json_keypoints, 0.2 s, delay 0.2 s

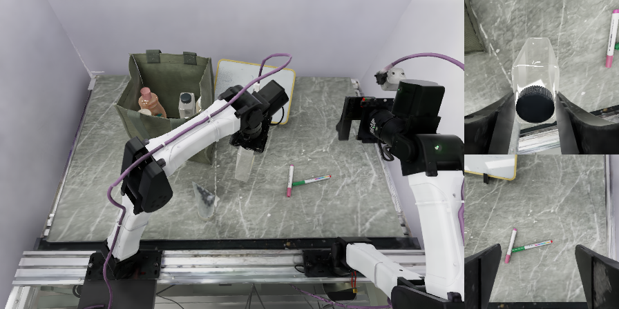R 280 -301 319, 82 2 -57, 2 -100 0, 88. L 300 -42 179, 37 -13 -92, -33 -94 0, 45. Camera -126 34 852, 51 -4 -86, -1 -100 4
{"right": {"points": [181.3, -302.5, 388.2, 278.7, -246.6, 319.5, 280.5, -354.8, 319.3]}, "left": {"points": [255.3, -25.8, 289.6, 289.1, -72.2, 179.3, 310.7, -11.1, 179.3]}}

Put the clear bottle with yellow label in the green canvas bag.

{"right": {"points": [181.2, -302.6, 388.2, 278.6, -246.6, 319.7, 280.6, -354.4, 319.3]}, "left": {"points": [256.1, -24.4, 339.4, 303.5, -54.9, 233.0, 310.1, -36.0, 232.4]}}
